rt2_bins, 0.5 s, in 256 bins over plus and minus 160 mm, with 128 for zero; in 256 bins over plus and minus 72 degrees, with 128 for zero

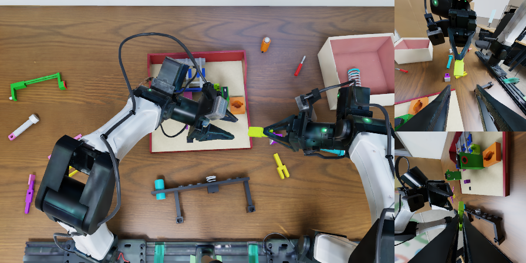R 269 -143 177, 22 85 -48, -12 -47 -88, 6. L 282 -55 170, -25 -93 -28, -97 23 11, 42. Camera 24 27 900, 32 0 -95, 0 -100 0

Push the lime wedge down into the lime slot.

0 139 138 135 121 122 130 255 116 153 127 134 139 133 134
